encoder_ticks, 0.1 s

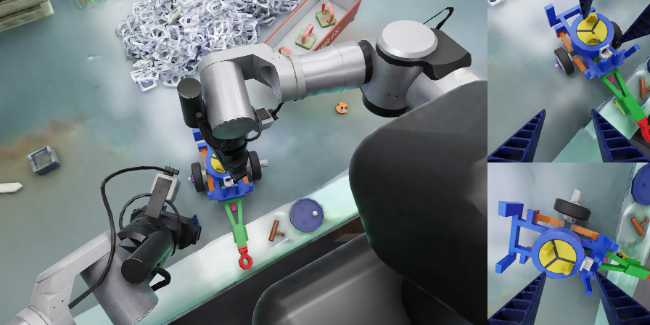R joints -86 -21 68 -78 -76 86 71, 367 49 147, 2 -1 -100, -100 -7 -2, 67. L joints -68 95 -92 -139 40 30 45, 312 185 153, 40 -41 -82, -71 -71 0, 65. Camera 92 151 918, 31 -17 -94, -48 -88 0
1067,1805,2823,1156,1183,3022,2857,67,1279,3125,1007,470,2501,2387,2563,65

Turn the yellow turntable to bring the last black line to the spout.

1074,1802,2815,1157,1192,3021,2957,68,1279,3125,1007,470,2501,2387,2563,65
